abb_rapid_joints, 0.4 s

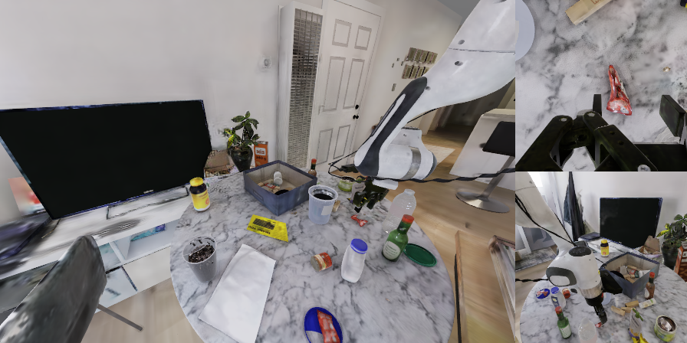R joints 13 22 -23 -146 53 172 147, 424 -155 75, 12 -6 -99, -47 -89 0, 60. Camera 331 531 529, 65 -61 -45, -69 -72 -3
MoveAbsJ [13.4,22.0,-23.0,-146.3,52.9,172.2,147.5], vmax, fine, tool0;
g_MoveTo 60.0;

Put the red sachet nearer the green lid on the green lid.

MoveAbsJ [1.7,30.2,-9.1,-140.8,65.3,178.4,135.1], vmax, fine, tool0;
g_MoveTo 59.9;
